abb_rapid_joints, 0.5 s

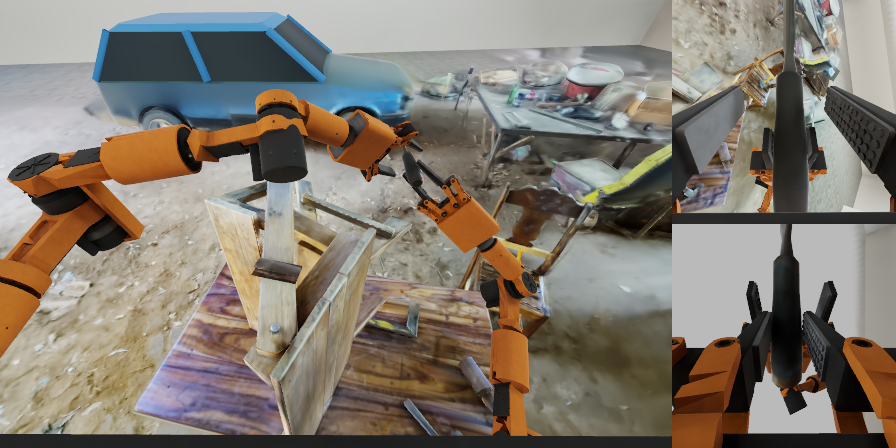R joints 122 -99 -64 -71 103 79 20, 556 -158 755, 41 72 56, -1 62 -79, 27. L joints -7 91 -8 -84 -58 52 -113, 592 -141 763, 54 -66 -52, 0 -62 78, 65. Torso joints 240. Base. Camera 53 1 1061, 75 0 -66, 0 -100 0
T_ROB_R: MoveAbsJ [122.5,-98.6,-63.7,-71.1,102.6,79.0,20.0], vmax, fine, tool0;
T_ROB_R: g_MoveTo 26.7;
T_ROB_L: MoveAbsJ [-7.2,91.2,-7.8,-83.7,-57.6,52.1,-113.0], vmax, fine, tool0;
T_ROB_L: g_MoveTo 64.8;
Set_torso [240.0];
Set_base [0.0,0.0,0.0];

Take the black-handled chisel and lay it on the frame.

T_ROB_R: MoveAbsJ [122.5,-98.6,-63.7,-71.1,102.6,79.0,19.9], vmax, fine, tool0;
T_ROB_R: g_MoveTo 0.0;
T_ROB_L: MoveAbsJ [-7.3,91.6,-8.0,-82.9,-57.9,51.8,-112.5], vmax, fine, tool0;
T_ROB_L: g_MoveTo 0.1;
